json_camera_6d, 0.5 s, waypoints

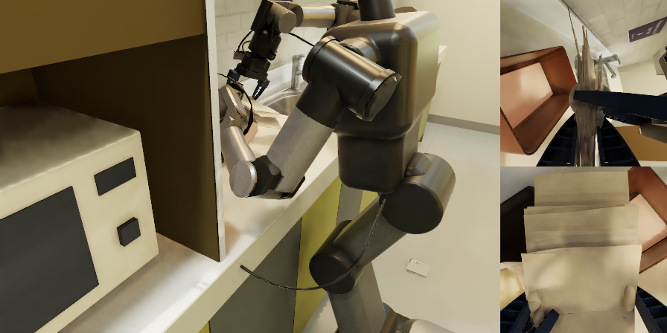R -33 -230 1241, -42 79 45, 75 1 66, 100. L -46 -220 1202, 14 -25 96, 33 -90 -28, 17. Camera 554, 0 -88 -47
{"right": {"position": [-0.033, -0.230, 1.241], "rotation": [-0.517, -0.615, 0.595, 0.748, 0.014, 0.664], "gripper": 0.100}, "left": {"position": [-0.046, -0.220, 1.202], "rotation": [-0.934, -0.354, 0.042, 0.329, -0.902, -0.280], "gripper": 0.017}}

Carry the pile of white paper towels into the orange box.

{"right": {"position": [-0.047, -0.237, 1.251], "rotation": [-0.517, -0.618, 0.593, 0.746, 0.015, 0.666], "gripper": 0.088}, "left": {"position": [-0.061, -0.225, 1.213], "rotation": [-0.935, -0.353, 0.039, 0.330, -0.902, -0.278], "gripper": 0.012}}
